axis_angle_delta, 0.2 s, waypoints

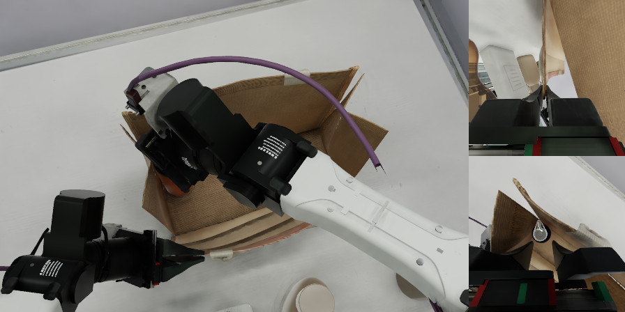R 411 34 184, 54 47 -70, 64 -77 -2, 46. L 263 48 132, 0 -73 -68, 91 -28 31, 3. Camera 163 4 818, 33 -8 -94, -25 -97 -1

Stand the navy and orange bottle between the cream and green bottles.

right position: 0.6 1.1 1.0; rotation: 0.13 -0.81 -0.57 2.6; gripper: 4.5
left position: 0.6 0.7 -2.4; rotation: 0.84 0.29 0.46 5.4; gripper: 0.1
